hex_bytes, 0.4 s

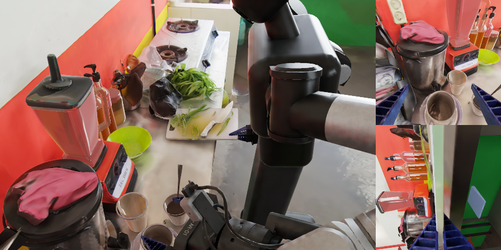R 172 791 871, -100 10 0, 10 100 0, 8. L -58 520 322, -81 28 52, 54 1 84, 103. Camera 823, -1 64 76, 100 1 0

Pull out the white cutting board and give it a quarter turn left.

6B47F57987FC6127E0FFF800800800800800800000
